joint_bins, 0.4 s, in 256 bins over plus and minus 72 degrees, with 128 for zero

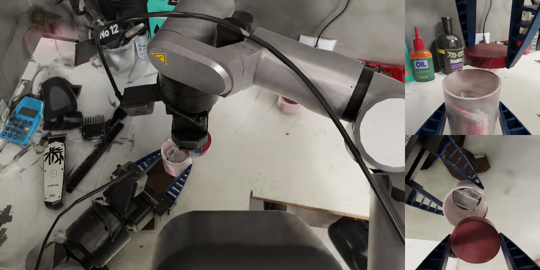R joints -124 -35 88 -69 60 -89 66, 393 6 146, 0 0 -100, 100 -6 0, 55. L joints 10 23 -13 -136 -119 -28 -51, 381 41 86, 74 -67 0, -67 -74 0, 53. Camera -1 10 857, 49 -2 -87, -2 -100 1

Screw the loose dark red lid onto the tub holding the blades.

127 133 127 131 128 128 121 36 128 128 128 128 128 128 128 29
